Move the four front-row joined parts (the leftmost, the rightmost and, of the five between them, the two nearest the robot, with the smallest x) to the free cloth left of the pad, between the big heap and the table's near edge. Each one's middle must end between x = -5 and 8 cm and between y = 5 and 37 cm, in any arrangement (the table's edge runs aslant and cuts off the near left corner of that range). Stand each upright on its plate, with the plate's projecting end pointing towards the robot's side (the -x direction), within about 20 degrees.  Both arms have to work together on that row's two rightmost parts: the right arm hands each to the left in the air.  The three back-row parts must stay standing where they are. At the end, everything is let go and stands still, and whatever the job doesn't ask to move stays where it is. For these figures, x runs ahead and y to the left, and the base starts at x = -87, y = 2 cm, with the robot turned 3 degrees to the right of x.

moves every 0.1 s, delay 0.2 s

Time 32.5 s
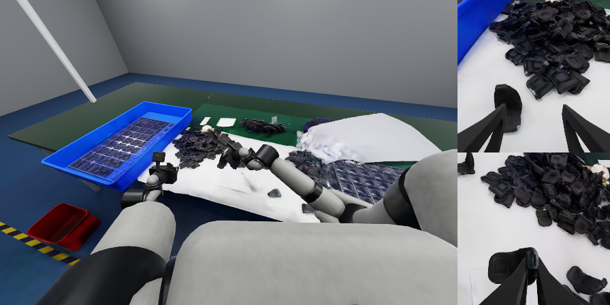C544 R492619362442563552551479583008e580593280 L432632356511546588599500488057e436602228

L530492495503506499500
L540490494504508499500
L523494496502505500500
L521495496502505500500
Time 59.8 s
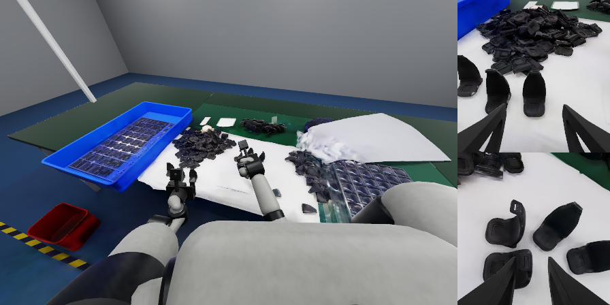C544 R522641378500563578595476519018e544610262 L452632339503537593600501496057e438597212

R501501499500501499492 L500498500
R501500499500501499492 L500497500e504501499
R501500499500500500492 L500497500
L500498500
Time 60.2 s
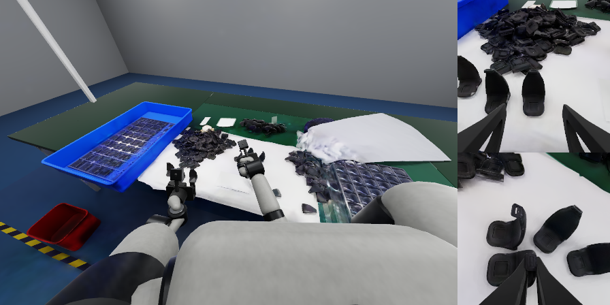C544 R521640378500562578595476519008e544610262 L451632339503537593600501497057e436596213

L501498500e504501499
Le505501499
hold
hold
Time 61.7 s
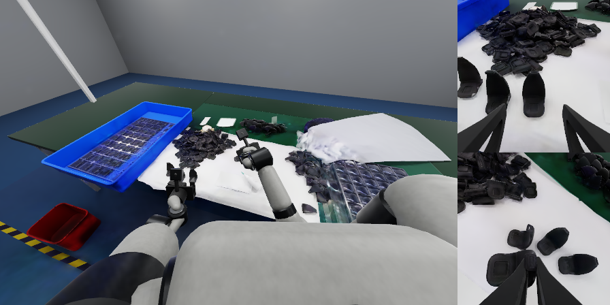C544 R514622372483564575589477540008e555608265 L451631339503536593600501497057e436596213

R472498495501480500492
R470500492500480500492
R471502492500479500492
R471502492500479500492
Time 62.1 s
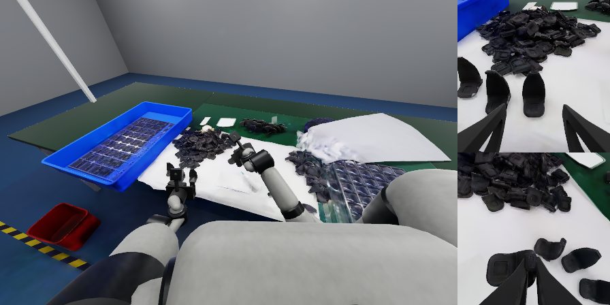C544 R504622370463563568575477562008e563606268 L451631339503536593600501497057e436596213

R472502492500480500492
R471501492500480500492
R472501492500479500492
R472501491500479500492
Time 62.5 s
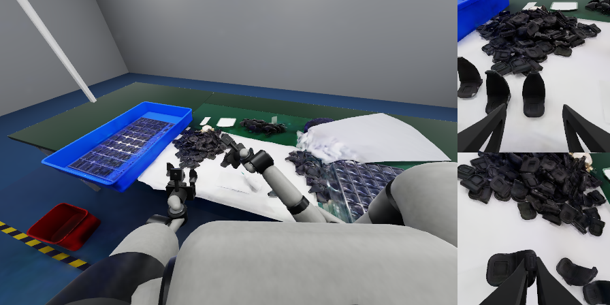C544 R493624367445563556556477580008e569602273 L451631339503536593600501497057e436596213

R472501491500480500492
R471502490500480500492
R471501491500480500492
R471500491500479501492
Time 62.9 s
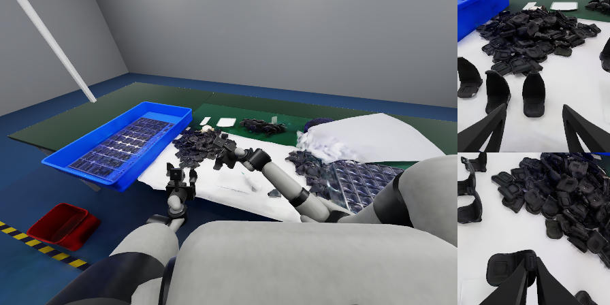C544 R483626364432563539532477592008e571598279 L451631339503536593600501497057e436596213

R469504491500481501492
R470510491500483501492
R478507492500489500492
R486509494500495500492
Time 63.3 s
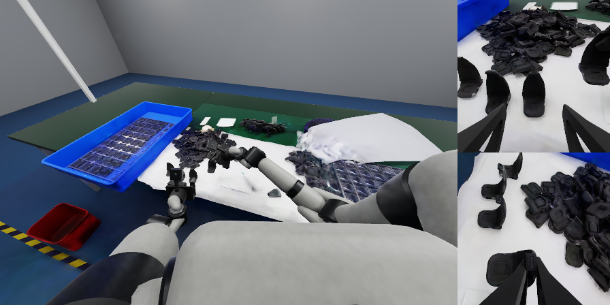C544 R473630362424562520508478597008e569595284 L451631339503536593600501497057e436596213

R489510497
R490514496
R491512495
R491508496
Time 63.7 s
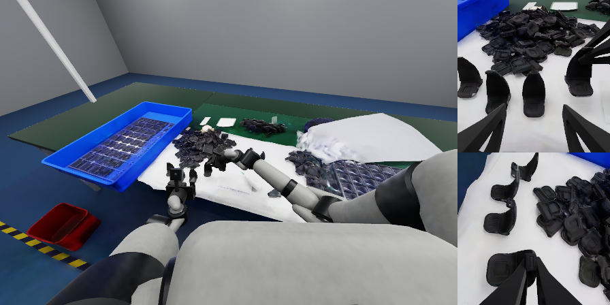C544 R470635361424562517504479598008e566595285 L451631339503536593600501497057e436596213

R492505498
R494504499
R495504498
R495504499
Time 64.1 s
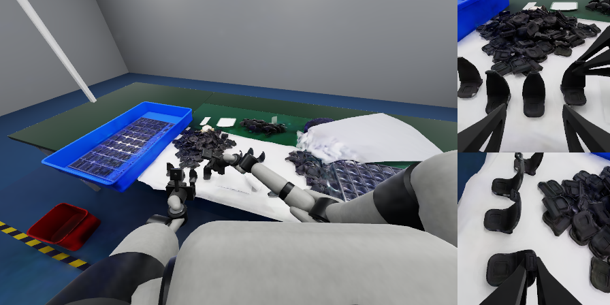C544 R469639360424562516504479598008e564595285 L451631339503536593600501497057e436596213

R495504499
R496502500
R497502499
R498502498
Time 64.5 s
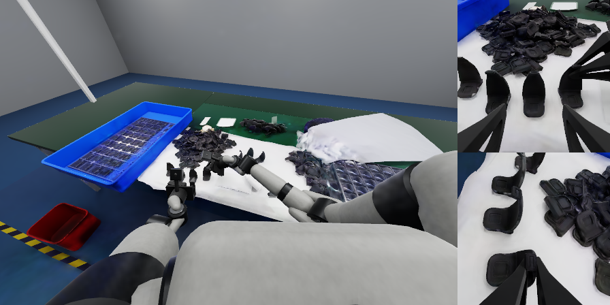C544 R468641360423562516503478598008e564596285 L451631339503536593600501497057e436596213

R499502498
R499502499
R498501499
R499502499
R500502499
hold
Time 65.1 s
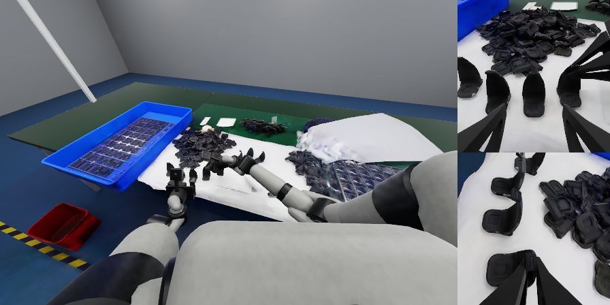C544 R467641360423561517504478597008e563596285 L451631339503536593600501497057e436596213

R500501499500500500523
R500501499500500500523
R500500499500500500518
R499495501
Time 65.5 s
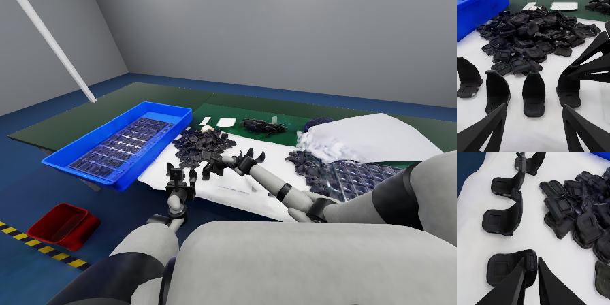C544 R468642360423562516504478598027e563596284 L451631339503536593600501497057e436596213

R499495501
R499496501
R499496501
R505490500
R510485498
R519478496
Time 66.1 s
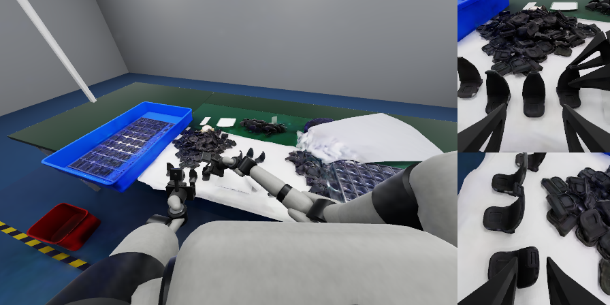C544 R468641360423561517504477597029e565596284 L451631339503536593600501497057e436596213

R526474493
R527468493
R526466495
R522472498
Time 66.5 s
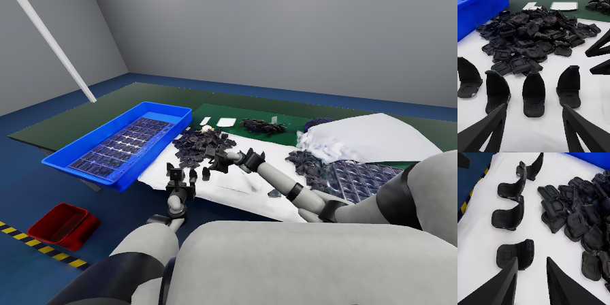C544 R475629357423561517504477597029e572594282 L451631339503536593600501497057e436596213

R517478498
R510490498
R506498499
R503500500
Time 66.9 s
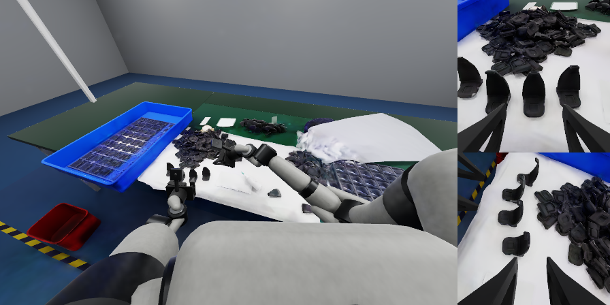C544 R481620357423561518504476597029e579592282 L451631339503536593600501497057e436596213

R502501500
R502501500
R502500500
hold
hold
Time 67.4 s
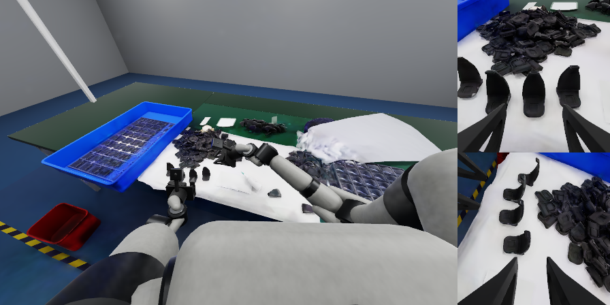C544 R481620357423561517503477597029e579592282 L451631339503536593600501497057e436596213

hold
hold
hold
hold
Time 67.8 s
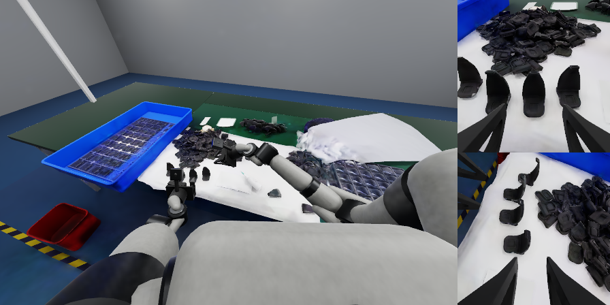C544 R481620357423561517503477597029e579592282 L451631339503536593600501497057e436596213

hold
hold
hold
hold
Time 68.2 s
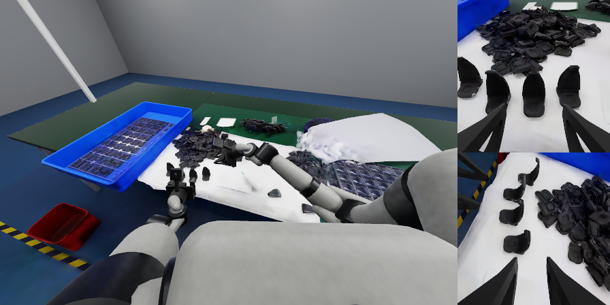C544 R481620357423561517503477597029e579592282 L451631339503536593600501497057e436596213

hold
hold
hold
hold
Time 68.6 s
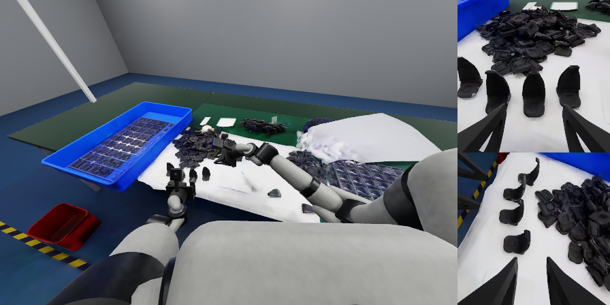C544 R481620357423561517503477597029e579592282 L451631339503536593600501497057e436596213

done
